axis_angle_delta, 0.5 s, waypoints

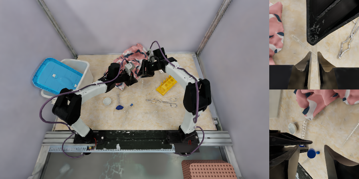R 390 -46 169, 28 71 -64, 25 -70 -66, 44. L 362 -10 148, 39 -84 -38, -85 -49 19, 10. Camera -107 -23 859, 48 3 -87, 0 -100 -3

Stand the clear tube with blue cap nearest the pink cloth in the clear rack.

right position: 0.0 -0.1 -0.1; rotation: -0.14 -0.62 0.77 0.5; gripper: 0.0
left position: 0.0 0.0 0.0; rotation: 0.89 -0.41 0.20 0.2; gripper: 2.4
